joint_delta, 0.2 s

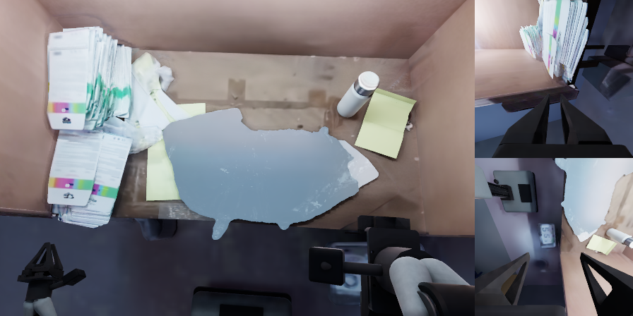R joints -132 19 -120 -40 60 1 -100, 501 -187 427, 0 0 -100, 100 0 0, 89. L joints 43 58 54 -112 -23 -10 -15, 453 556 76, 94 19 -27, -26 -6 -96, 18. Torso joints 467. Base. Camera 538 6 903, 24 4 -97, 7 -100 -3

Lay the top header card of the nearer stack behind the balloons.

R500500500500500500500501 L500500500500500500500501 B510502501
